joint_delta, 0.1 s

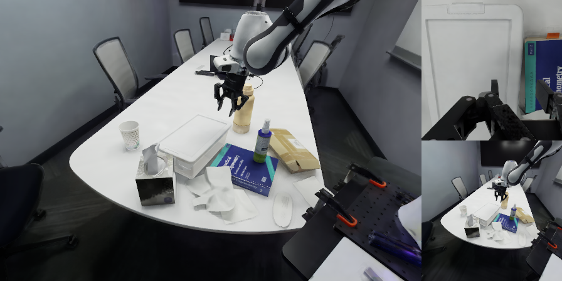R joints -19 35 22 -113 -22 156 -94, 655 50 222, 19 7 -98, -92 -34 -20, 48. Camera 131 572 597, 62 -53 -58, -63 -78 4

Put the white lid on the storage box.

done
